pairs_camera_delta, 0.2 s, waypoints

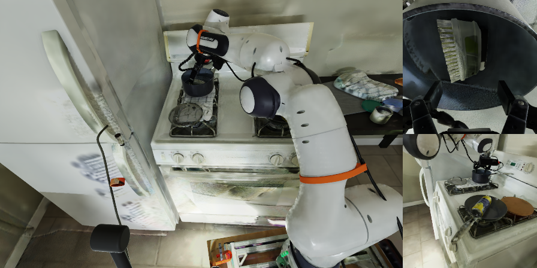R -39 -289 1079, -34 54 77, -32 70 -63, 74. Camera 700, -9 -68 -72

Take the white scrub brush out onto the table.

position x=-4 y=+9 z=+24 rotation rx=+0.6 ry=-1.8 rz=+0.0 grip=+1
